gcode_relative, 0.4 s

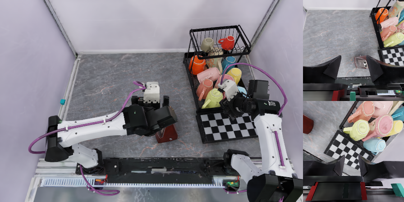R 227 -303 183, 55 27 -79, 65 -74 19, 49. L 200 45 252, 88 -2 -48, -1 -100 2, 87. Camera -171 20 942, 50 3 -87, 1 -100 -3

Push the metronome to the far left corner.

T1 G91 G1 X3.8 Y-42.3 Z-15.8 A-7.2 B2.1 C2.5 S40.4
T2 G91 G1 X-5.8 Y-17.3 Z-8.4 A1.6 B-2.5 C2.0 S87.2
